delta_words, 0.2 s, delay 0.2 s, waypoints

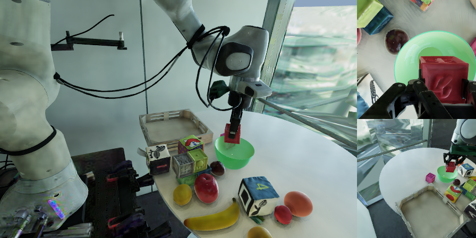R 214 346 551, 0 100 2, 34 -2 94, 45. Camera 493, 2 47 88, 100 -4 0

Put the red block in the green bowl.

R right 23 down 87 near 3 tipnear 1 ccw 2 close 41
